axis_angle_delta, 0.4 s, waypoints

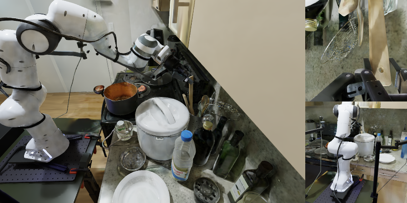R 768 109 303, 72 -53 -45, 60 80 1, 27. Camera 556 -519 639, 2 80 -59, 100 -2 0

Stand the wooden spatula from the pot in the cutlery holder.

position: 1.2 0.2 -3.4; rotation: 0.96 0.27 -0.12 3.4; gripper: 0.0
